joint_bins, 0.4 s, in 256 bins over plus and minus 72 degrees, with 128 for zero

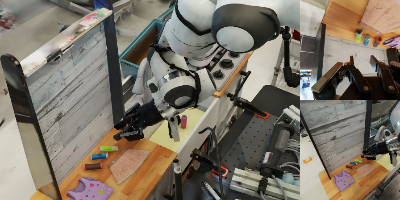R joints 28 57 -20 -111 142 129 -152, 629 151 86, 61 52 -59, -64 77 3, 45. Camera -5 795 1050, 45 -58 -68, -79 -62 0

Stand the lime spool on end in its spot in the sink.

130 129 126 128 128 127 129 129
